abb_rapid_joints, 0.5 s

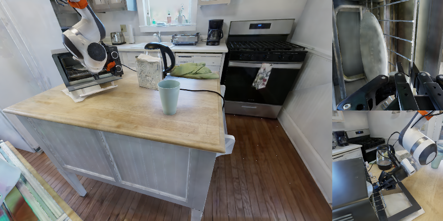R joints 5 27 14 -124 112 137 119, 570 328 89, 34 83 -44, -16 -41 -90, 14. Camera 93 -506 336, 70 46 -55, 52 -85 -4
MoveAbsJ [5.3,26.8,14.2,-123.7,111.5,136.6,118.8], vmax, fine, tool0;
g_MoveTo 14.2;

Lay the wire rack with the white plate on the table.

MoveAbsJ [-1.9,21.1,9.8,-135.2,106.2,124.6,114.5], vmax, fine, tool0;
g_MoveTo 0.4;
